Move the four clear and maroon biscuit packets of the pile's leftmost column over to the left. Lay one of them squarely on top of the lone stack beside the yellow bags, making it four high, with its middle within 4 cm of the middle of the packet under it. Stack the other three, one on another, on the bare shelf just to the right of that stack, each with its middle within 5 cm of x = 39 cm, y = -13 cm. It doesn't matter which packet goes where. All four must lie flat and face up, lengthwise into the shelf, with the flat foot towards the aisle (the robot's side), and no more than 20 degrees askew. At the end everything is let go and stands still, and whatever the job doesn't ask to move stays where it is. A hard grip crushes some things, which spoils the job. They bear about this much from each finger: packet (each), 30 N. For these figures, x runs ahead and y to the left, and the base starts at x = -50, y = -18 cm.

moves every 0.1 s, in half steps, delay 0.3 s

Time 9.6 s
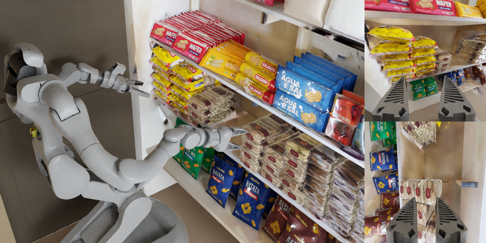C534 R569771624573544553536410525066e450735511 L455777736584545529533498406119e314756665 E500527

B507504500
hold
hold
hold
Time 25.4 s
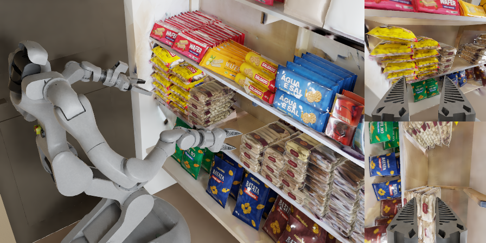C534 R565783637573544552535410525064e449743522 L457777739584545529533498406119e316756669 E500527

R523498482
R517496485
R512494494
R511494495
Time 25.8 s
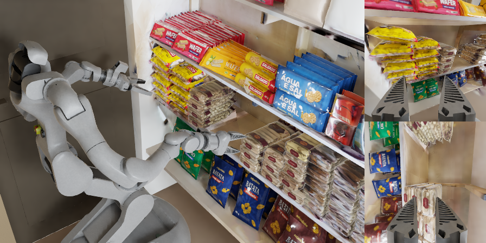C534 R570784632573544552536410526064e450742521 L457777739584545529533498406119e316756669 E500527

R512494496
R515492493
R513490495
R515490496
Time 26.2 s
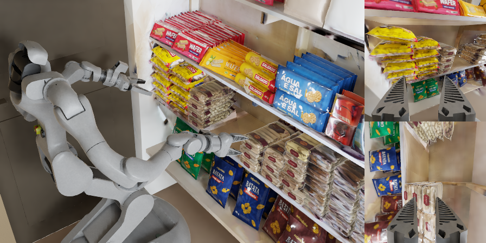C534 R572785631573544552536410526064e450741520 L457777739584545529533498406119e316756669 E500527

R511492498
R509488501
R508486503
R507486505
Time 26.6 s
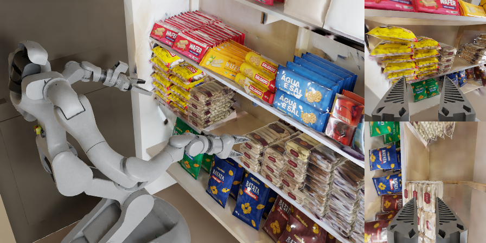C534 R573786629573545552536411526064e450741520 L457777739584545529533498406119e316756669 E500527

R507486505
R503490502
R502494501
hold
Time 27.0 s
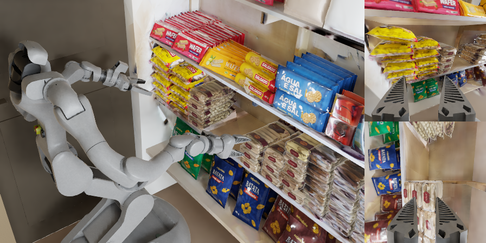C534 R574785630573544552536410526064e451741520 L457777739584545529533498406119e316756669 E500527

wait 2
R503498502499500502500
R505496503
R510500507497500505500
R510504510494500508500
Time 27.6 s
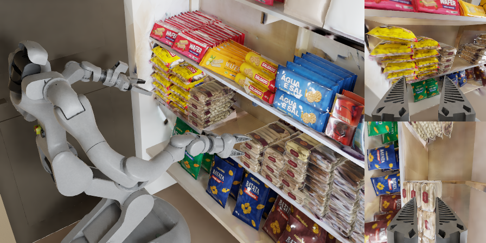C534 R574783630573544553536410525064e452740521 L457777739584545529533498406119e316756669 E500527

R513508514496500509500
R514510515497498508500
R509512511497498505500
R504512508
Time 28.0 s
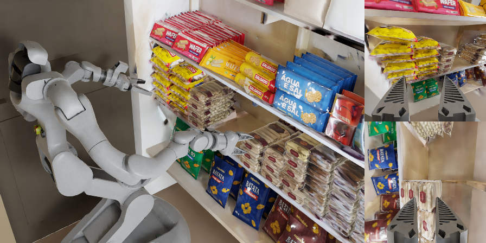C534 R577783631571548551539412527064e454740523 L457777739584545529533498406119e316756669 E500527

R499520504
R496526502
R494522501
R493520500
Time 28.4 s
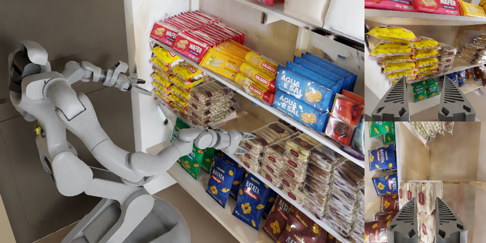C534 R579786632570550551541413528064e455740526 L457777739584545529533498406119e316756669 E500527

R488518496
R483520493
R482514490
R484514484
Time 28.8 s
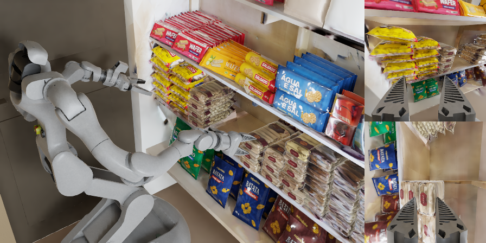C534 R579787633570549552541413528064e455740526 L457777739584545529533498406119e316756669 E500527

R485514483
R485514483
R484514484
R484514484
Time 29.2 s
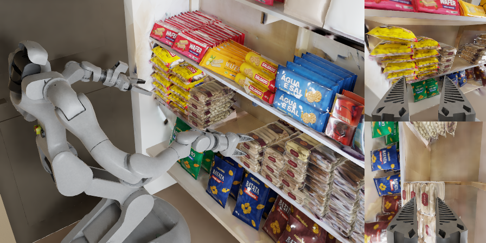C534 R576787632570549552540413528065e454740524 L457777739584545529533498406119e316756669 E500527

R492506490505502493500
R501498496511502484500
R502500501515502479500
R501506503515500479500
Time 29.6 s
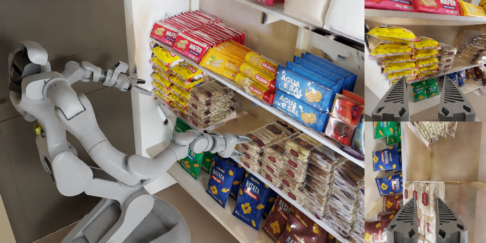C534 R575786631571547553538412527065e452741522 L457777739584545529533498406119e316756669 E500527

R497514508516500480500
R496520509516500480500
R492524509508498488495
R491520503501498498495
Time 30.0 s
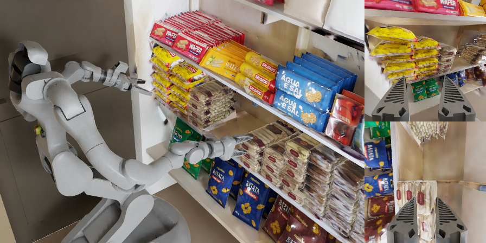C534 R577783631578527556523404515065e447745523 L457777739584545529533498406119e316756669 E500527

R492512502497500501491
R492510502497500501491
R493512500499500502491
R493512500499500502491
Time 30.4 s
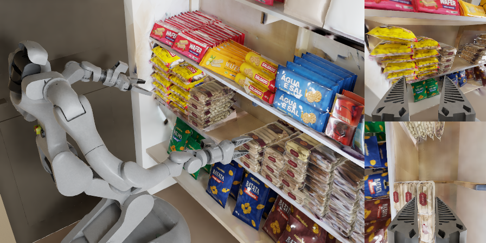C534 R576784632579520558517402511057e445748525 L457777739584545529533498406119e316756669 E500527

R496510499499500502491
R497506501500500500491
R497506501500500500491
R498504499500500500491
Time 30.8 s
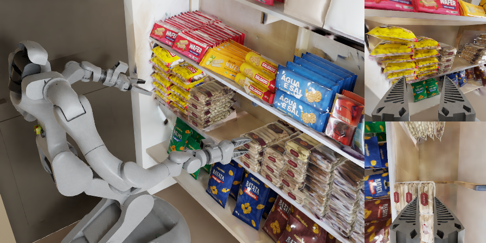C534 R576785632579521558518402511046e444748525 L457777739584545529533498406119e316756669 E500527

R498502499500500500505
hold
R498490503
R495480507
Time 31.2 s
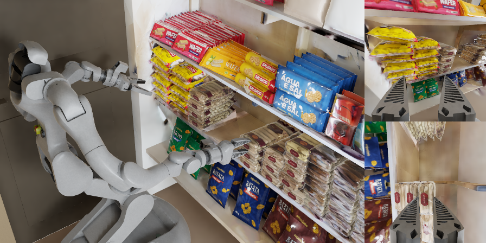C534 R575785632579521558518402511045e444748525 L457777739584545529533498406119e316756669 E500527

R495472507
R499466504
R504470501
R507482497
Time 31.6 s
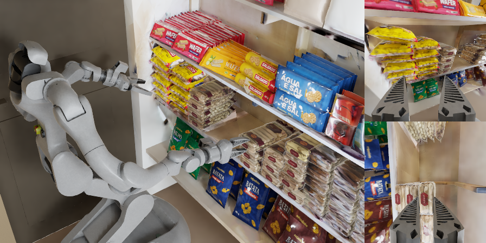C534 R573784634578522558519402512045e444748525 L457777739584545529533498406119e316756669 E500527

R508488496
R508488496
R508488496
R508488496
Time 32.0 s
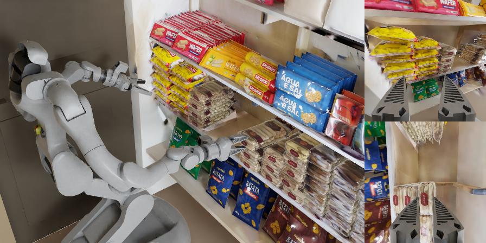C534 R573782634578522558519402511045e444748524 L457777739584545529533498406119e316756669 E500527

R507490497
R504492498
R503494499
R502496501
hold
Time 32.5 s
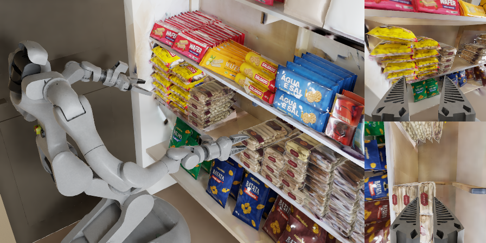C534 R574781634579521558518402511045e444748524 L457777739584545529533498406119e316756669 E500527

hold
R492498512
R486498524
R470502547
R459506562
R470502547
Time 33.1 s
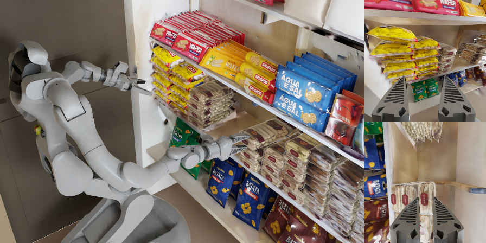C534 R573780635579521557517402511045e444748525 L457777739584545529533498406119e316756669 E500527

R470500547
R463502557
R463502557500496500500
R467502555
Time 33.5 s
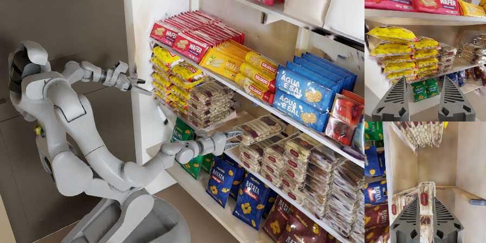C534 R566781645579521557517402512045e443751530 L457777739584545529533498406119e316756669 E500527

R463508560
R465510554
R469516552
R467528555
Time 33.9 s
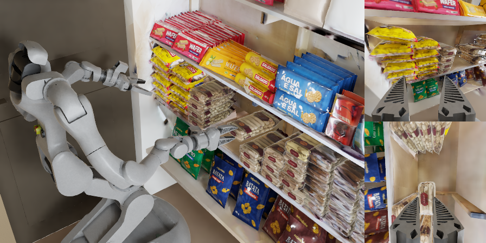C534 R560782655579521558517402512045e441754535 L457777739584545529533498406119e316756669 E500527

R469526549
R471524548
R467532550
R470530547
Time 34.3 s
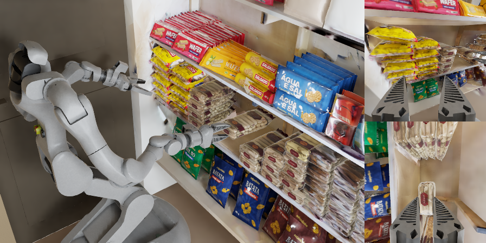C534 R554787664578521558517402512045e439756543 L457777739584545529533498406119e316756669 E500527

R470528547
R468532553
R470530547
R470528547502498501500
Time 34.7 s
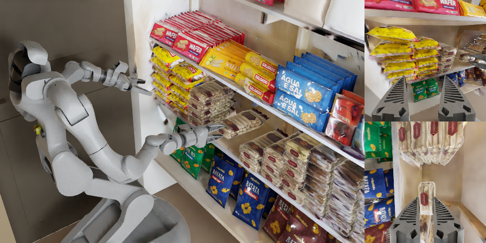C534 R549793672579521558517402512045e436758551 L457777739584545529533498406119e316756669 E500527

R469530549
R467528550
R479512534
R482514526
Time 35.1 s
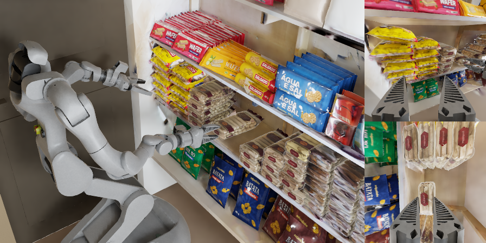C534 R544801680579521558518402512045e433759559 L457777739584545529533498406119e316756669 E500527

R483518525
R480522525
R484518523
R485514521
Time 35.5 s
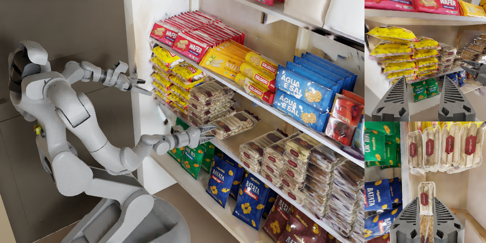C534 R541805684579521558517402512045e430759566 L457777739584545529533498406119e316756669 E500527

R487508518
R488508514
R490512510
R490514510
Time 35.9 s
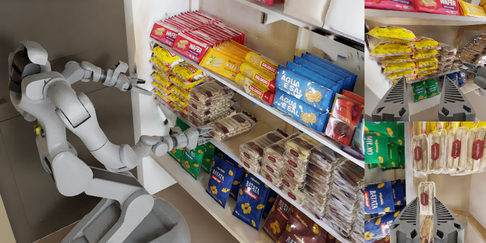C534 R540807686579521558517402512045e429759569 L457777739584545529533498406119e316756669 E500527

R492512512
R492508512
R490504510
R492500509
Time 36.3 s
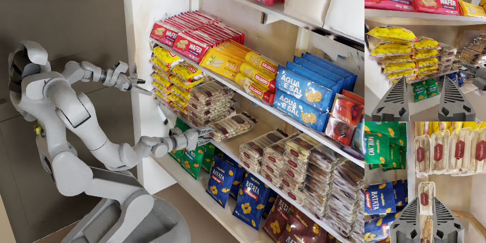C534 R540810687579521558517402512045e428758571 L457777739584545529533498406119e316756669 E500527

R492500509
R492500509
R493500507
R495500507
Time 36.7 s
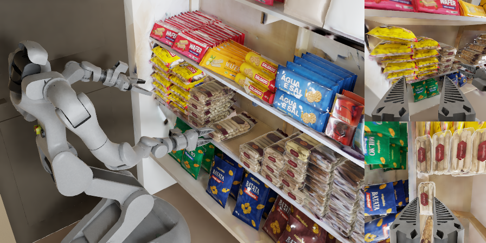C534 R540810687579521558517402512045e428758572 L457777739584545529533498406119e316756669 E500527

R498498503
hold
R499500502500498500514
R501502498500498500514
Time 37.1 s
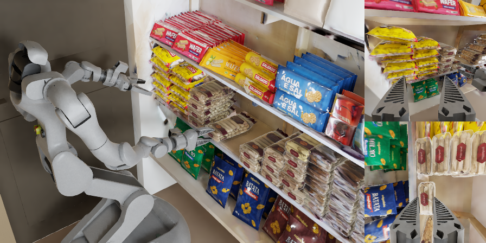C534 R539810688578521559517402512045e428758572 L457777739584545529533498406119e316756669 E500527

R501502498500500500509
hold
hold
hold
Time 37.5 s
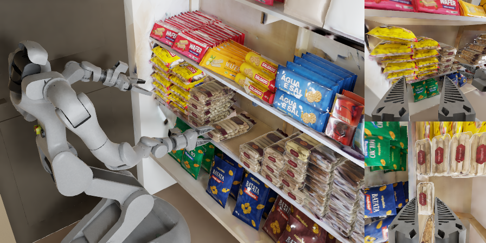C534 R539810688578521559517402512056e428758571 L457777739584545529533498406119e316756669 E500527

R492500490
R485500480
R476506471
R476512471
R478512475
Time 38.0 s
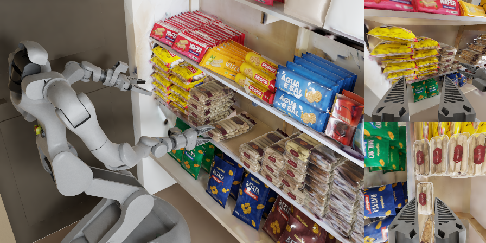C534 R537808687578520559517402510056e428759569 L457777739584545529533498406119e316756669 E500527

R482512480
R484510484
R486510485
R486510485
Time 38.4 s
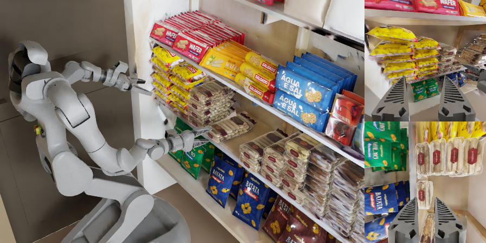C534 R535808683578520559517402510056e426761564 L457777739584545529533498406119e316756669 E500527

R486510485
R486510485
R486510488
R491510492
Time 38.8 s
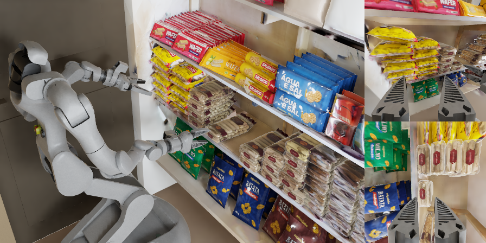C534 R533808681578520559517402510056e425761562 L457777739584545529533498406119e316756669 E500527

R493508495
R495508497
R495508497
R496508495
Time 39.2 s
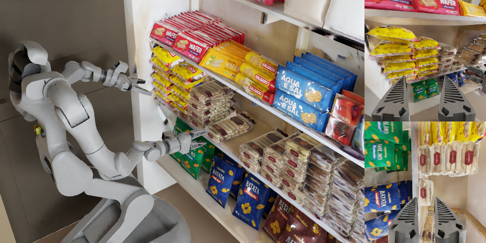C534 R532809680578520559517402511056e425762560 L457777739584545529533498406119e316756669 E500527

R496508495
R497506498
hold
hold
hold
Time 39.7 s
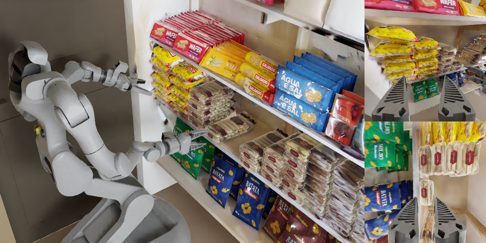C534 R531809680578521559517402511056e425762559 L457777739584545529533498406119e316756669 E500527

R508498488499500502500
R516494477498500503500
R534484458497500505500
R547480443497502505500
R540484452497502505500
R536488455497500505505
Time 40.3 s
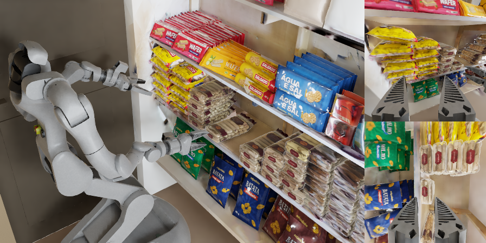C534 R535808675577524559520403514056e427761554 L457777739584545529533498406119e316756669 E500527

R543482449495500507505
R547480440495502507500
R545478441495500507500
R545480441495500507500
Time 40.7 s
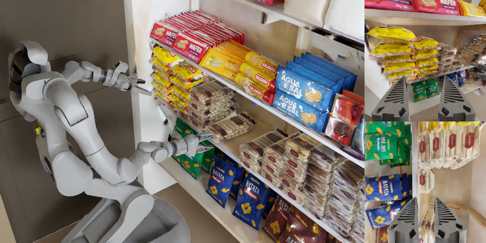C534 R543806665577529557524404517059e433759545 L457777739584545529533498406119e316756669 E500527

R547478443495500507500
R546480444495500507500
R547480443495500507500
R545480441495500507500
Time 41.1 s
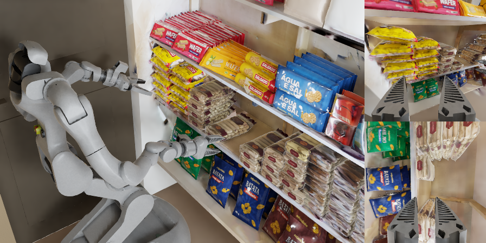C534 R552802654575535556529406520060e438755536 L457777739584545529533498406119e316756669 E500527

R544478443495500507506
R545480446495500507506
R543482452497500505500
R527488472
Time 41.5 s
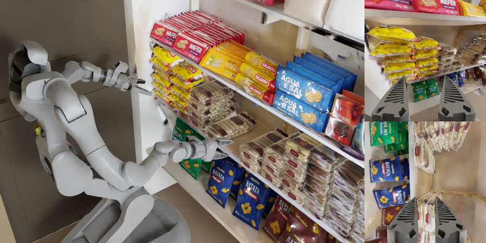C534 R560800643574540554533408523062e442751530 L457777739584545529533498406119e316756669 E500527

R523492477
R525494478499500502500
R529492476
R526490484
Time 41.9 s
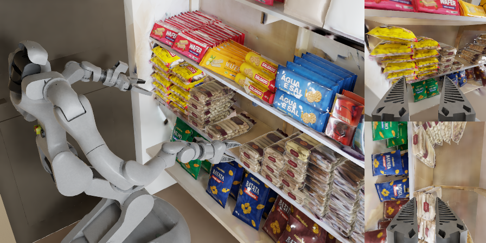C534 R566799636573543553535410525064e446747525 L457777739584545529533498406119e316756669 E500527

R524486487
R516486494
R516486499
R516486499
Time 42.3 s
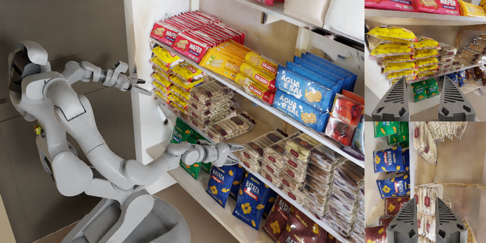C534 R569799632572545552536411526064e447746524 L457777739584545529533498406119e316756669 E500527

R518484498
R519484496
R518484495
R514486497
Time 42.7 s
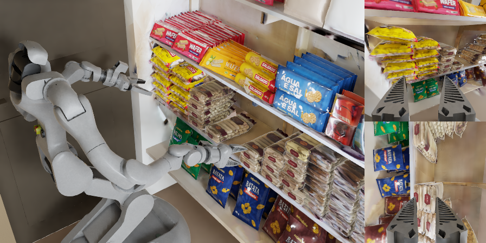C534 R571800630572545552536411526064e447746524 L457777739584545529533498406119e316756669 E500527

R510486502
R509484504
R507484505
R505486506
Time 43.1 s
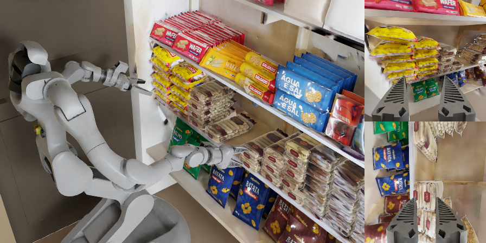C534 R573800629573545552536411526064e448745524 L457777739584545529533498406119e316756669 E500527

R505486506
R505490503
R503494502
R502496501
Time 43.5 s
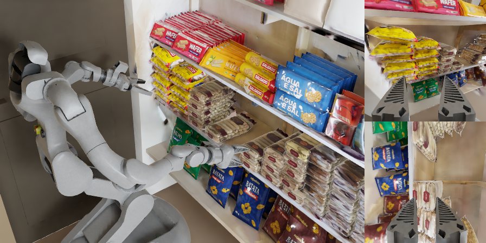C534 R573798630573544553536410526064e448745524 L457777739584545529533498406119e316756669 E500527

hold
hold
hold
R502498504499500502500
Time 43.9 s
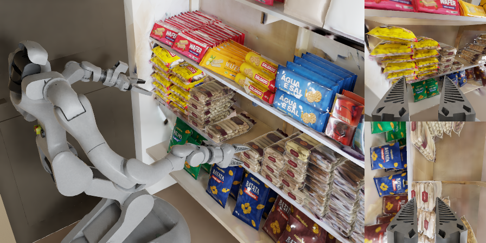C534 R574798630573544553536410525064e449745525 L457777739584545529533498406119e316756669 E500527

R504496505
R509500508497500505500
R511504512494500508500
R512508518494500508500
R512510518495500507500
R508512513497498505500
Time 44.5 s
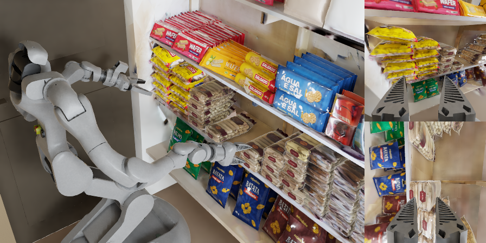C534 R577797631572547552539412527064e451744527 L457777739584545529533498406119e316756669 E500527

R505510511
R499518504
R495526504
R494524501
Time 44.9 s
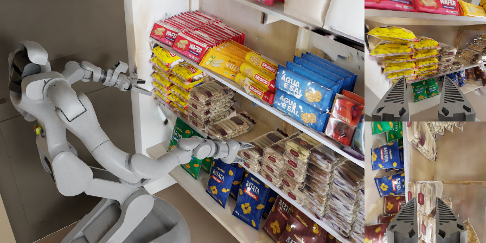C534 R579798634570549551541413528064e453744531 L457777739584545529533498406119e316756669 E500527

R493520500
R488516496
R483516493
R481516489
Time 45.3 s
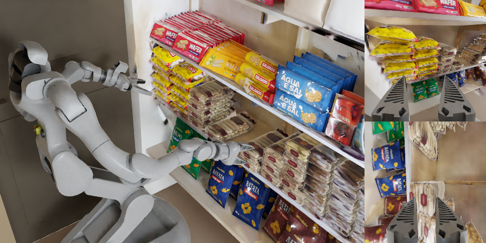C534 R579800634570549551541413528064e453745531 L457777739584545529533498406119e316756669 E500527

R484514484
R484514481
R484514481
R484514481
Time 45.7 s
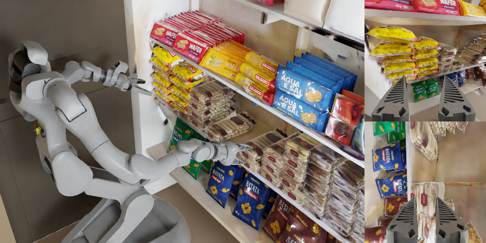C534 R577801634570549552540413528065e452745530 L457777739584545529533498406119e316756669 E500527

R485514483
R494506488505502493500
R499498494511502484500
R501502498515502479500
